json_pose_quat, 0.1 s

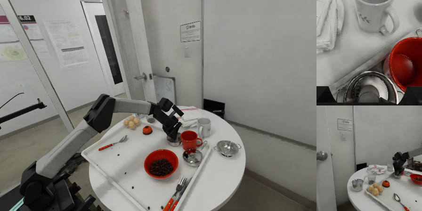R 598 -79 51, 51 -27 -82, -47 -88 0, 37. Camera 135 -518 575, 59 68 -44, 69 -70 -15
{"arm": {"position": [0.598, -0.079, 0.051], "rotation": [0.073, 0.925, -0.231, 0.292], "gripper": 0.037}}

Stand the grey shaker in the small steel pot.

{"arm": {"position": [0.597, -0.079, 0.052], "gripper": 0.052}}
